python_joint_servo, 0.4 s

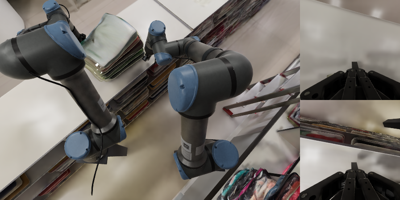R joints 108 -59 102 -140 -83 140, 560 47 35, 9 15 -98, -85 53 0, 0. L joints -61 -121 -94 -64 85 -32, 597 461 40, -9 -17 -98, 87 -49 0, 0. Camera -23 2 964, 31 2 -95, 6 -100 0
right.servo_j([1.888, -1.038, 1.773, -2.447, -1.455, 2.447])
right.gripper.move(0.000)
left.servo_j([-1.060, -2.118, -1.647, -1.109, 1.475, -0.557])
left.gripper.move(0.000)

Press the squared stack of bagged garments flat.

right.servo_j([1.945, -1.048, 1.820, -2.518, -1.505, 2.778])
left.servo_j([-1.230, -2.280, -1.384, -1.197, 1.457, -0.684])
